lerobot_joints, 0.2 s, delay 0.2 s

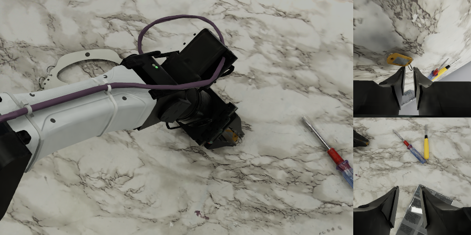R joints 18 56 51 -31 4 3, 289 -220 208, 79 19 -58, 22 -97 -1, 36. L joints -29 126 89 -26 10 -93, 424 11 24, 32 -35 -88, 81 -39 45, 13. Camera 134 -4 755, 36 14 -92, 37 -93 0
{"right_j1.pos": 18.0, "right_j2.pos": 55.8, "right_j3.pos": 51.4, "right_j4.pos": -30.6, "right_j5.pos": 4.0, "right_j6.pos": 2.5, "right_grip.pos": 43, "left_j1.pos": -28.6, "left_j2.pos": 125.6, "left_j3.pos": 89.0, "left_j4.pos": -26.2, "left_j5.pos": 9.7, "left_j6.pos": -92.6, "left_grip.pos": 15}

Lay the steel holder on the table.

{"right_j1.pos": 18.0, "right_j2.pos": 55.8, "right_j3.pos": 51.4, "right_j4.pos": -30.6, "right_j5.pos": 4.0, "right_j6.pos": 2.5, "right_grip.pos": 45, "left_j1.pos": -28.5, "left_j2.pos": 123.8, "left_j3.pos": 91.0, "left_j4.pos": -29.9, "left_j5.pos": 9.7, "left_j6.pos": -92.5, "left_grip.pos": 35}
